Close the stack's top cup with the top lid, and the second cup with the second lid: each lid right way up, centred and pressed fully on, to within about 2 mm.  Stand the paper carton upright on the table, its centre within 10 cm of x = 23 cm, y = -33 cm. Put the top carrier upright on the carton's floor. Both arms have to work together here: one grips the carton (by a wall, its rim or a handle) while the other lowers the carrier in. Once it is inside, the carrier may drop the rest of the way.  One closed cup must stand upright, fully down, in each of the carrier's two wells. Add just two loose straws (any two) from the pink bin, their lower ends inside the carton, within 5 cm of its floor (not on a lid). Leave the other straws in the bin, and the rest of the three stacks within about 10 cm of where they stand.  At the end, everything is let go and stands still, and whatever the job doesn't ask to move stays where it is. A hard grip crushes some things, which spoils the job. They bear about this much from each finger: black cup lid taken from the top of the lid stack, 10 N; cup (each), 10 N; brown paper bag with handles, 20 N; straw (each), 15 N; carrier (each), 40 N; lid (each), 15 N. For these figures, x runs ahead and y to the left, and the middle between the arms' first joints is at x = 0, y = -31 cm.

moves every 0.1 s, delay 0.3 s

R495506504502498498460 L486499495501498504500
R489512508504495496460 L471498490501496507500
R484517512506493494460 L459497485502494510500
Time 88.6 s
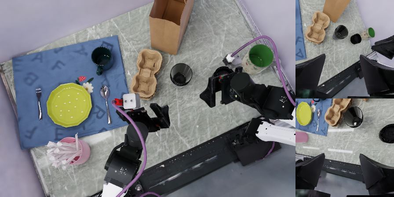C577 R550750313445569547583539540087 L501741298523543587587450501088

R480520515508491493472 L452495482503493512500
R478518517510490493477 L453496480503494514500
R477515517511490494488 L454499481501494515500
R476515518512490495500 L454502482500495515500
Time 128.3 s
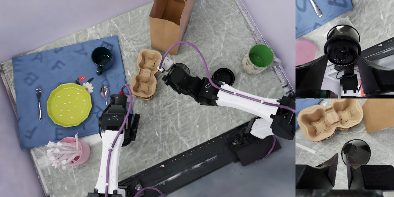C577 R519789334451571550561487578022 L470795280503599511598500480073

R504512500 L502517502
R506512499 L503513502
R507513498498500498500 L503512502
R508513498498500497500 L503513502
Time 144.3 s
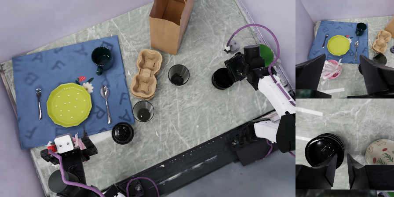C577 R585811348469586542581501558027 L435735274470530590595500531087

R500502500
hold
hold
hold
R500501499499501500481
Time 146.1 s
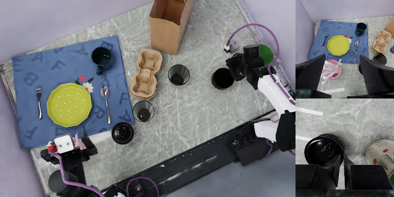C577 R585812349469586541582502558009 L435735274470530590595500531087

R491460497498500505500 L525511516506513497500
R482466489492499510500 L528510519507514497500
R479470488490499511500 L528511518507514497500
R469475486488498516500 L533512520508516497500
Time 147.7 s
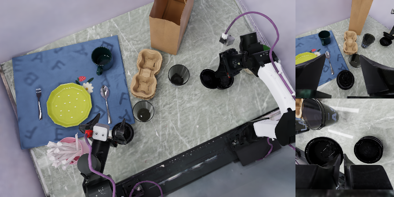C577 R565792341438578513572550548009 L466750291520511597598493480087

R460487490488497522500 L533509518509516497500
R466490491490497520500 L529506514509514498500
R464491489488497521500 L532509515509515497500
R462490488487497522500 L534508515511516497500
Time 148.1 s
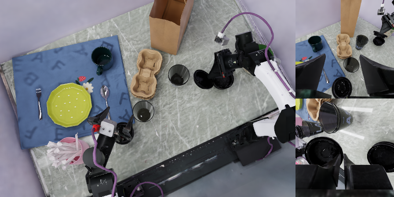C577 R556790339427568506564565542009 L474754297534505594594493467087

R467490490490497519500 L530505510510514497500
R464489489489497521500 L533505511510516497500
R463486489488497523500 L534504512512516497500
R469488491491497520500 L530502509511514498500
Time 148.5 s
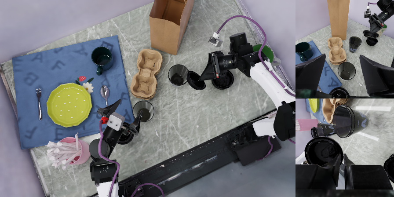C577 R548789336418557498553578533009 L483760303547500588588492453087

R466486490490496521500 L533508510510515498500
R465483491490497523500 L534506510511516497500
R470485491492496520500 L530502507511514498500
R469484490491496521500 L531507508509513498500
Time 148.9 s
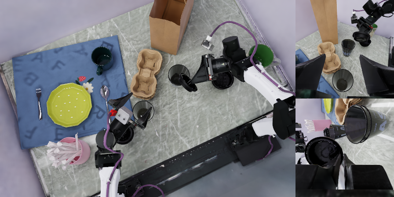C577 R539789333410543493541589522009 L491764308559495581580493441087

R471480494493496520500 L527501507510510498500
R471481492494496520500 L528501508510510498500
R479483493497496516500 L521499506507507498500
R483482493498497515500 L516494506507504498500
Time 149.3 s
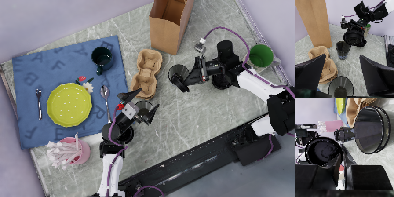C577 R531789331405528489527596511009 L499768312568489572572495431087

R486482494500497514500 L514491505507502498500
R487485492499497513500 L514495506505502499500
R488489491499497511500 L512500507
R491490492500497510500 L509500507
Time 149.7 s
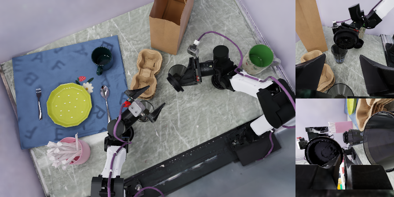C577 R525787330402515488515599502009 L505771315573486567567497426087

R492489493501498509500 L508499507
R492491494502498508500 L508500507
R492492493501498508500 L508501507
R493494494501499507500 L506500506
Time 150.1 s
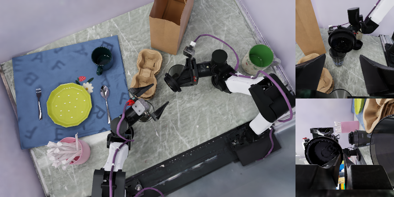C577 R521786329401507486508600497009 L509772316575485565565498424087

R495495495502500505500 L504498505
R498495497503500504500 L503497503
R499496497504500503500 L502496503
R499497497504500503500 L502497502
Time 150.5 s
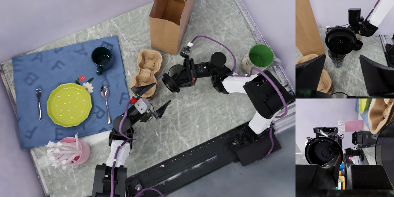C577 R519785328401502484503600495009 L511774318575485565565498424087

R499497497504500503500 L502497502
R499498498503500502500 L502497502
L501498501
hold
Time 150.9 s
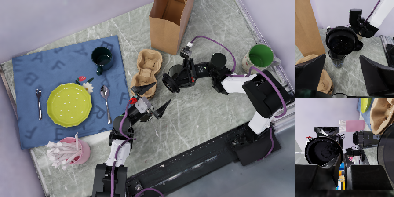C577 R519784328401500484501600496009 L511773318574484565566498425087

hold
R500502500
R500502500
hold
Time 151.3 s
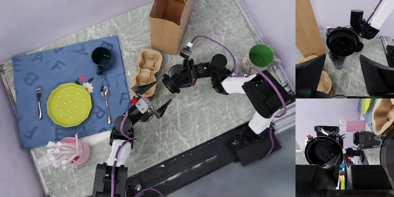C577 R519783327401499484499600498009 L511773318574483565566499425087

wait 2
L505499503
L508498506500500499500
L511497508
L508497509
L506497508
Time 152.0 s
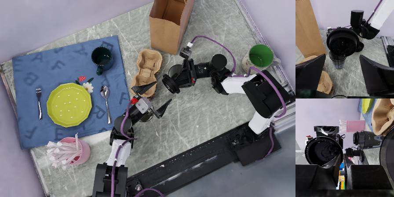C577 R519783327401499484499600498009 L512772319574483565566499425087

L505498508
L506500508
L507502508
L505502507
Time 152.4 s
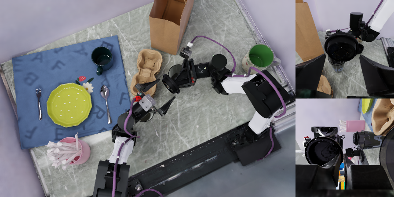C577 R519783327401499484499600498009 L515771321574482565566500425087

L503502505
L501504504
L500504503
L500504502
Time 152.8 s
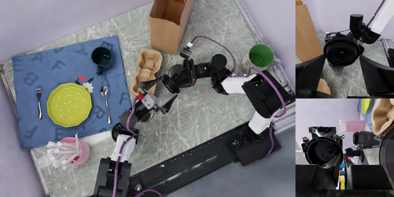C577 R519783327401499484500600498009 L517770322574481565566500425087

L500504502
L500504502
L500503501
L500502501
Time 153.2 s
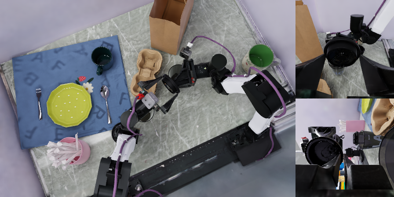C577 R519783327401499484500600498009 L517771323574481565566500425087

hold
hold
hold
hold
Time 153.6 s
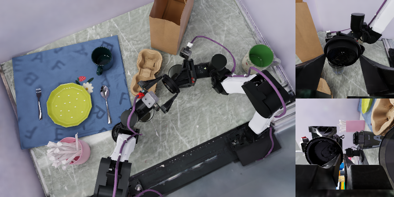C577 R519783327401499484500600498009 L517771323573483566566499425087

L500499499501501499495
L500499499501501499495
L500499499501501499494
L500498499501501500494
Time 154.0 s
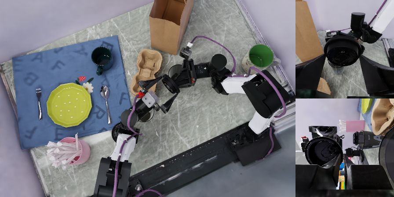C577 R519784327401499484500600498009 L517772323573483566567498425086

L500497499501501500495
L500497499501501500494
L500497499501500499494
L500497499501500499494
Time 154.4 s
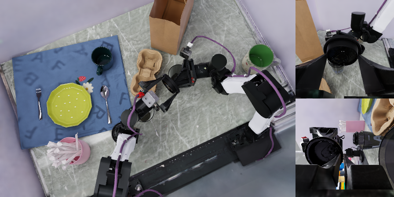C577 R519784328401500484500600498009 L517772323573483566566498425080

L500498500
L500498500
L500498500
L500498500501500500507
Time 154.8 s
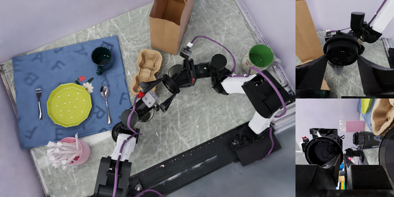C577 R519784328401500484500600498009 L517772323574483565566499425074

L500498500
L500498499
L500498500
L500498499
L500498500
L500498500
L500498499
L500498500
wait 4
R500500500500500500531
R500500500500500500531
R500500500500500500525
L500504500
L500505500
L500505500
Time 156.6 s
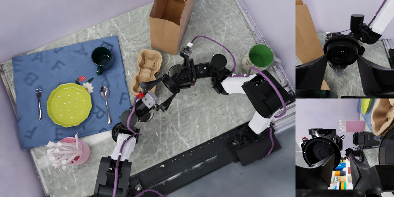C577 R519784328401500484500600498039 L517771323574481565566500425074

L500505500
L500505500
L500504500
R511499510502500500500 L493504495496499502500
R522497520 L487503489494499504500
R526497523503500500500 L484502487494499504500
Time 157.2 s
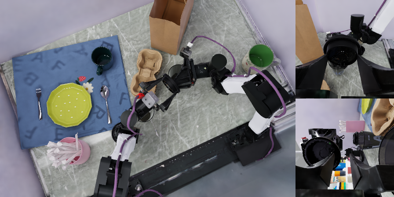C577 R519784328401500484500600498040 L517771323574481565566500425074

R525487528510500498500 L483506486490497508500
R519478526518498496500 L483516488484496511500
R513469523525497494500 L485524489478495514500
R512463519529497494500 L485525491477494515500
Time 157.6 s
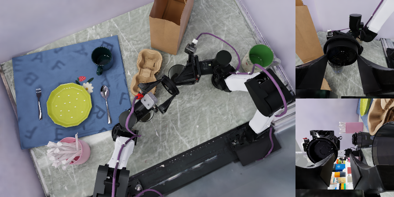C577 R523784332401500486500600498040 L516768321574484565566499425074

R511468516528497493500 L484524494476493516500
R511476514525497491500 L483526495476492517500
R511480513523498490500 L482528493475492517500
R512478513524499490500 L482528491475493517500
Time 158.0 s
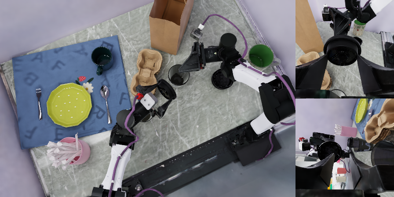C577 R527774342401507488504597523040 L512768317573500568568496427074

R512474514525500491500 L482527489475493517500
R513471515527501491500 L482525488476493518500
R513470516528501491500 L482523487476493518500
R513470516528501491500 L484523486476494518500
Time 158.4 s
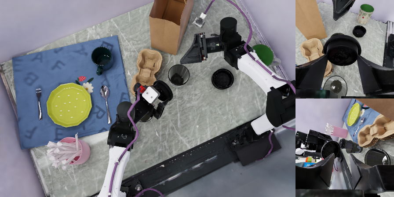C577 R528767348402518489511589545040 L508770316567524571574492433073

R513470516528501491500 L486525485476495517500
R513471517527501491500 L486530485475495517500
R513473518526501491500 L485532484474495517500
R512475520526501491500 L485529483475495518500
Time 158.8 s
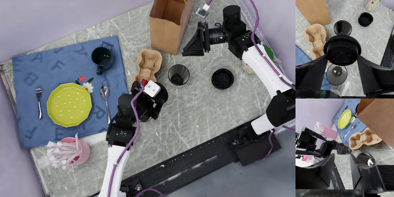C577 R529759353403526495516575565040 L504770314558542570579491439073

R510478523525501491500 L485526484475495517500
R508480524525502491500 L485526483476495517500
R504480525525502491500 L484527482476495517500
R501479525526502491500 L483528481476496517500
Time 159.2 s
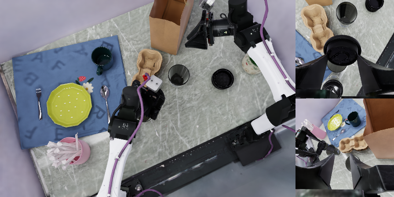C577 R531748358405532503520552583040 L501774312548563562583491445073

R492478528526502491500 L483528480476496517500
R482480528526501491500 L483527481476495517500
R470490525519500493500 L484527481477496516500
R467500521512501495500 L485526481479496515500
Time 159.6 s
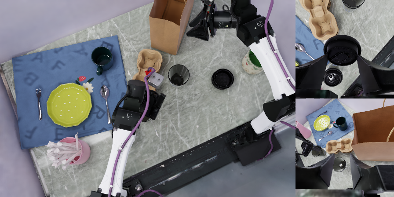C577 R531740367408537515525525594040 L497778308533581548587493452073

R469505517507502496500 L487524482481496513500
R480502512504502498500 L490519485486497509500
R483495510505502500500 L493515488488497508500
R486491508505502501500 L494514490489497507500
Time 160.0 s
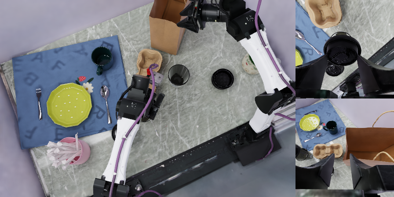C577 R522738373410540520525506597040 L492783305520592534590496456073

R485489507504502502500 L495513492490497506500
R483491507503501502500 L495514492490497506500
R485492507502501502500 L496513491491497505500
R488492507502501503500 L496512492492498505500
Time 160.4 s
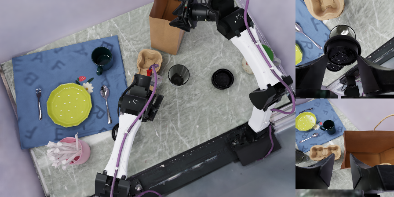C577 R516741375412542522526504597040 L490786303514595526590498457073

R490492505501501503500 L497511493492498504500
R490492503501501503500 L498511494492498504500
R489490504502501503500 L498511494492498504500
R490490503502501503500 L498511494493498504500
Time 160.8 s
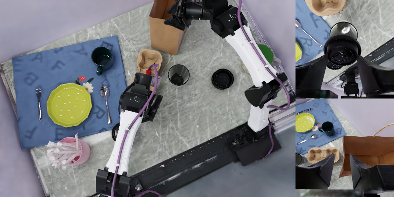C577 R512742377412542522525503597040 L489787301511597522591499459073

R493488503502501503500 L498510494494498503500
R496488502502502503500 L499509495495499503500
R497487502502502504500 L500509495495499502500
R498488501501501503500 L500508495495499502500
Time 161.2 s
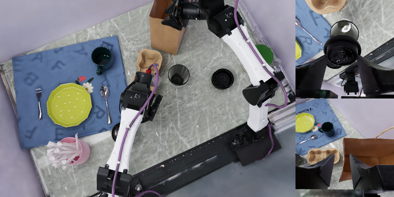C577 R510743378412543522525502597040 L489788301509598520591500460073

R498488501501501503500 L500509495495499502500
R498489500501501503500 L500508496495499502500
R499491500 L500505497497499502500
R499495500 L499502498
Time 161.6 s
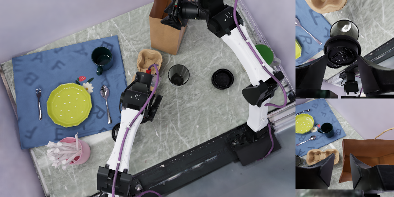C577 R509743378412542523526502597040 L489788301508598519592500460073

R500497500
R500497499
R501498499
R501498499
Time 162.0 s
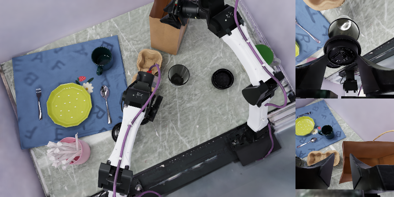C577 R509741378412540524527502596040 L489790300506599515592500461073

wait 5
R501513502 L504507507499501500500
R500525503 L508515512
R500525503 L508516513
R500520503 L509522512498501501500
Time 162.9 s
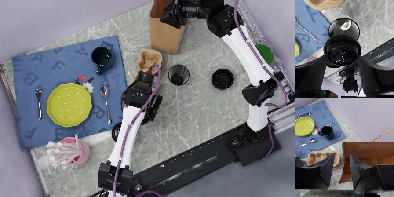C577 R509741378411540524527502596040 L489790300506599515592500461073

R500510504504501502500 L508522511
R501509502504501503500 L507521511499501500500
R502503502504500502500 L505517510
R502496501504500502500 L504518507
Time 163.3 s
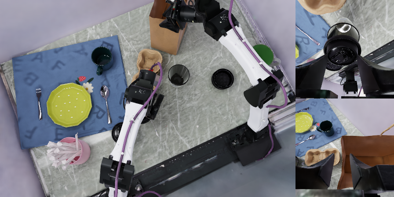C577 R508751379412543522527505596040 L490794302505599513592500460073

R502496501 L503519505
R502498500 L503519504
R502498500 L502519502
R503498500 L502519501
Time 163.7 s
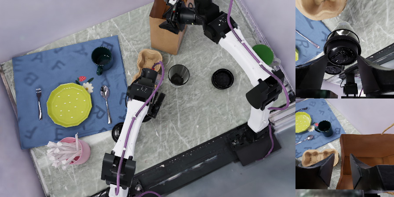C577 R508753379412541524527503596040 L491797304505599513591500460073

R503498499 L502519501
R503498500 L502521500
R502498500 L502521500
R501498501 L502518501
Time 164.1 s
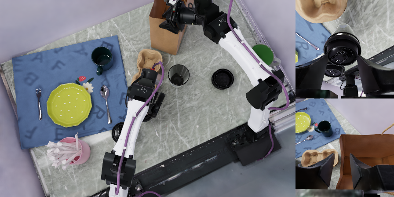C577 R508753379412540524527503596040 L491799304506599513591500460073

L502515501
L502513501
L502513500
L501513499
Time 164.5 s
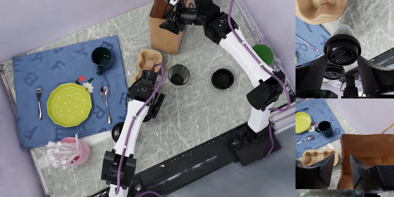C577 R509753379412540524527502596040 L491801304506599513591500460073

L501513499
L501512499
L501510499
L501506500
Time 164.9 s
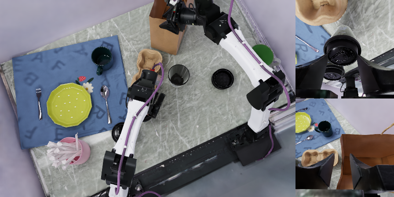C577 R509753379412540524527502596040 L491802304506599514591500460073

L501506500
L500506500
L500506500
L500506500
L500506500
L500506500
L500505500
L500506500
L500506500
R500500500500500500465 L500502500499500500514
R500500500500500500465 L500499500499500500514
R500500500500500500475 L500496500499500500511
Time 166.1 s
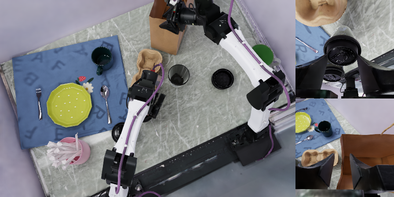C577 R509753379412540524527502596040 L491803304505599513591500459073

L500491500
L500477503501500500500
L500463505502499500500
L501462517507498498500
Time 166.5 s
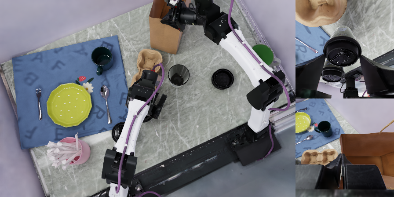C577 R509753379412540524527502596003 L491803304505599512591500459087

L501468525511497496500
R501486504 L501483528512496495500
R503472509 L500492531514495495500
R503469511 L501493532514495495500
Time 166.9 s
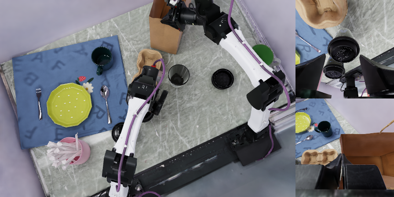C577 R509753379412540524527502596003 L492797308507598517591501459087

R504474512498500501500 L499494535515495495500
R505484512496501501500 L497496535515494494500
R503487511495501502500 L497497533514494495500
R505490509496509502500 L498498538516494494500
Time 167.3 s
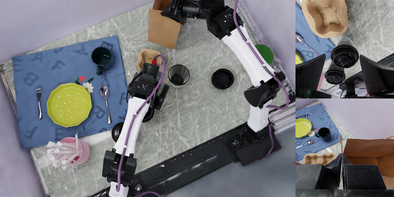C577 R509739381410536527528498596003 L494796315509596527592502461087

R508493507496516502500 L500497543518494493500
R511499506497523501500 L500497548520494492500
R515492505499528501500 L499497551521493492500
R513483501502530502500 L499496553522493492500
